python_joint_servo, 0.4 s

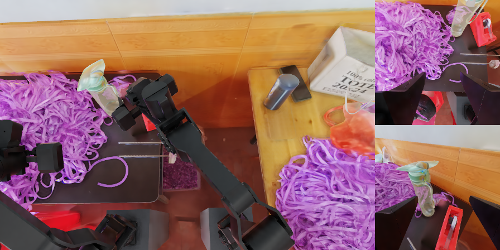R joints 34 86 59 5 -6 -1, 378 116 225, 70 61 -37, 65 -76 -2, 84. L joints 54 76 90 -87 21 49, 194 328 259, 44 0 -90, 3 -100 1, 56. Camera 42 -37 815, 36 0 -93, -2 -100 -1
right.servo_j([0.599, 1.509, 1.033, 0.094, -0.105, -0.021])
right.gripper.move(0.084)
left.servo_j([0.948, 1.333, 1.563, -1.521, 0.371, 0.862])
left.gripper.move(0.056)

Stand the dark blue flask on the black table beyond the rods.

right.servo_j([0.445, 1.484, 1.017, 0.041, -0.092, -0.018])
right.gripper.move(0.085)
left.gripper.move(0.057)
